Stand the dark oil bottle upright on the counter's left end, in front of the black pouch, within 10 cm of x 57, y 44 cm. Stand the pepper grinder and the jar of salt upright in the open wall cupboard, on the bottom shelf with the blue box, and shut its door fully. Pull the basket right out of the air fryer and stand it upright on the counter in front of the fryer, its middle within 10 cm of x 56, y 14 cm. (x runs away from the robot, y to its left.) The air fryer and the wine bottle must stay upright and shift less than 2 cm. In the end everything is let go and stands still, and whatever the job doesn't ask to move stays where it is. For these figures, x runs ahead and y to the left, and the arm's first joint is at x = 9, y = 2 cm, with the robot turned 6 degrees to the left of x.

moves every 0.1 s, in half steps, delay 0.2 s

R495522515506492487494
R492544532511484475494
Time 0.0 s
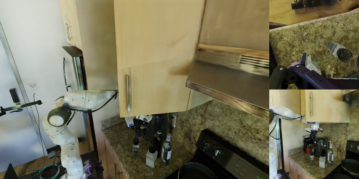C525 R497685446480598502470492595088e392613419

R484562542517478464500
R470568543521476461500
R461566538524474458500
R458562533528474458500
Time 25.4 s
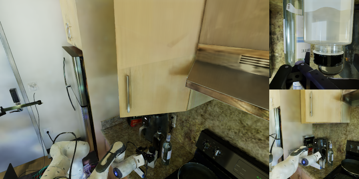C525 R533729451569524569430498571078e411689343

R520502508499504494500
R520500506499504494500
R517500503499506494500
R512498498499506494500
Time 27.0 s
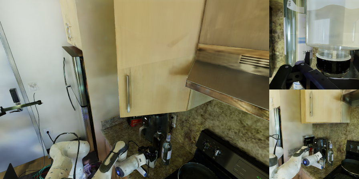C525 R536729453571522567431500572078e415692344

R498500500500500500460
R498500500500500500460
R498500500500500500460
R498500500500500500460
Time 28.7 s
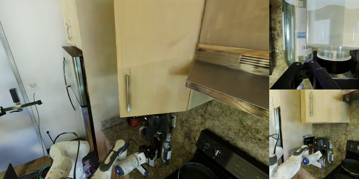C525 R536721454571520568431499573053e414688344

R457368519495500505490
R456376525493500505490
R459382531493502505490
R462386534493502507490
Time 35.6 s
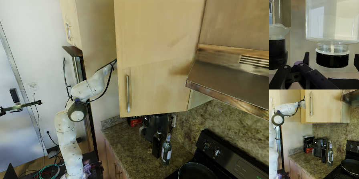C525 R551564505576521562437500578080e410616432

R507510503
R502504500
hold
R500496498
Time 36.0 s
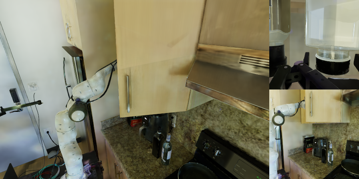C525 R552566506576522561437500578080e410616432

R499496496
R477490478
R453484460502500498500
R448484453
R430492445502500498500
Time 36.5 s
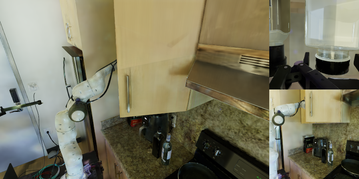C525 R551565505576522562437500578080e409616431

R419500441501498496500
R420508447
R411518452
R404528456499498496500
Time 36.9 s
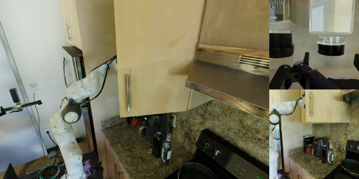C525 R542561497576520562437499577080e401614425

R402534460499498494500
R398538459499498494500
R396542460499498494500
R394544458499498494500
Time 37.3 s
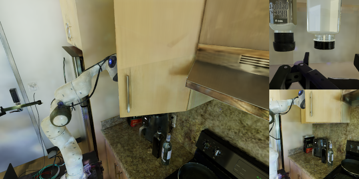C525 R531562491575519564435498576080e389613416

R414540466499498494500
R414540466499498494500
R413542464498500492500
R407542461498500492500
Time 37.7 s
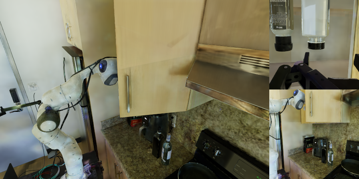C525 R518566486573518566434498575080e377615408

R422536469498500492500
R419536463498500492500
R418538459498502492500
R423536460498502492500
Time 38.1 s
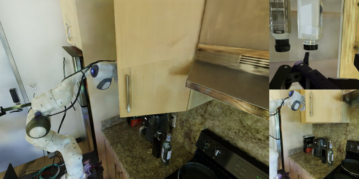C525 R507569482572516567432498573080e367618400

R417538453498502492500
R416538447498502492500
R427536453498502492500
R426536447498502492500
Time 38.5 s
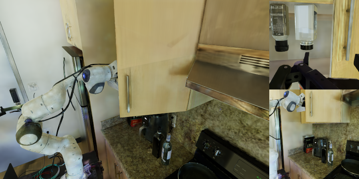C525 R497573476571515568431498572080e358624394

R426538443499502494500
R436536447497502495500
R435536440
R434538434497500496500
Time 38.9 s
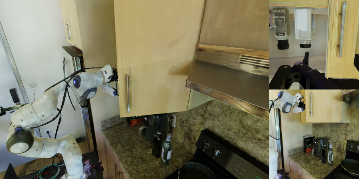C525 R487576469571512569431498572080e350631388

R438536433
R438536427497498496500
R440536422497498495500
R444536423497498495500
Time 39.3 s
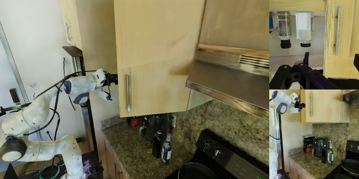C525 R478578461570511570430498571080e342639383

R443536420
R445538417497498496500
R453534430
R457534425497498496500
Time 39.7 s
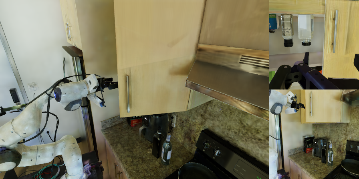C525 R470581450569510572428498569080e336648379

R460534422
R471530438497500496500
R473532436499500496500
R474534432499498496500
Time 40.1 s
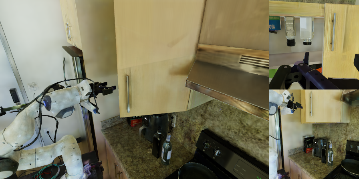C525 R464584439567509573426498568080e332656376

R480538422
R485540413499496496500e482550489
R495542411499496494500
R502544410501496494500
